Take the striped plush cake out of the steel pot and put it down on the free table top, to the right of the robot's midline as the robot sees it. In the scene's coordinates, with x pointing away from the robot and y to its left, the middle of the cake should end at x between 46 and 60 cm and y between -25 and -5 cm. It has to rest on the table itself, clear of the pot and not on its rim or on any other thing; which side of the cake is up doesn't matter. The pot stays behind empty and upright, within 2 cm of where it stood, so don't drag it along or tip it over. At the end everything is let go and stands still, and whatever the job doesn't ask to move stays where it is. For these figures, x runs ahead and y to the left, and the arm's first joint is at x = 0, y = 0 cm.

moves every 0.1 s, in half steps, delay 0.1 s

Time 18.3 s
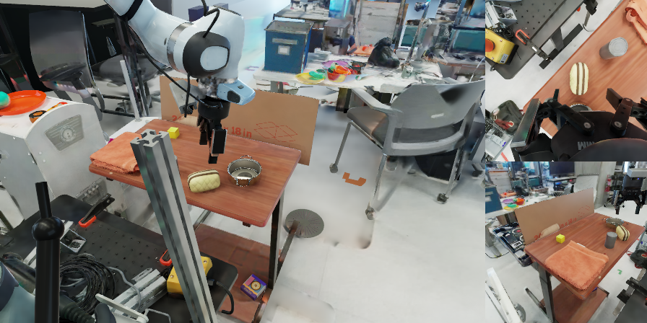C536 R474615416478597492466500594087e428483343

R486486495
R492486496
R496488498
R500492498
hold
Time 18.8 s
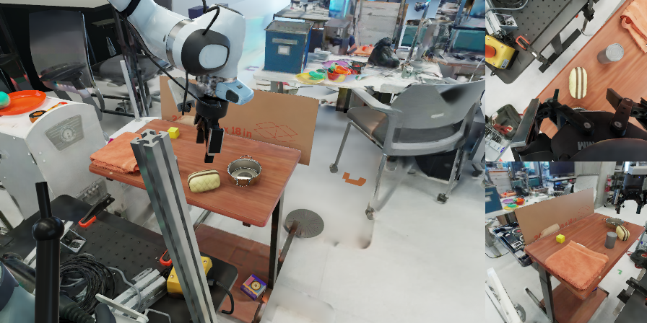C536 R472614416475597492467499594087e427483343

hold
R500504498
R500504498
hold
hold
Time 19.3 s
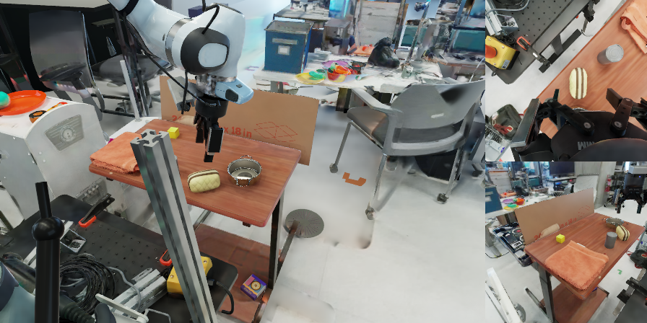C536 R471614415475597492467499594087e427482342

hold
hold
hold
hold
hold
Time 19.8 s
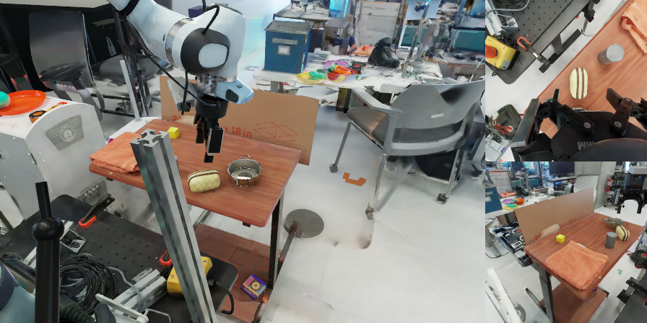C536 R472614415475597492467499594087e427482342

hold
hold
hold
hold
hold
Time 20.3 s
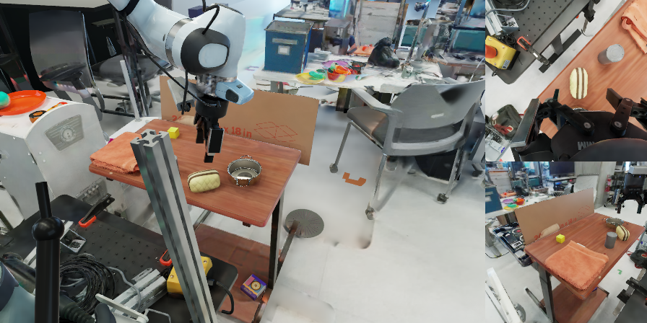C536 R472614415475597492467499594087e427482342

hold
hold
hold
hold
hold
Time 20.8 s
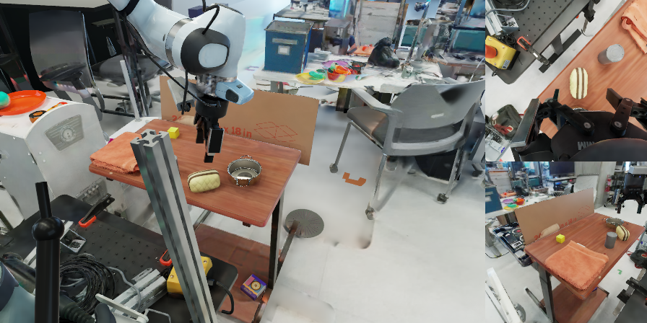C536 R472614415475597492467499594087e427482342

done
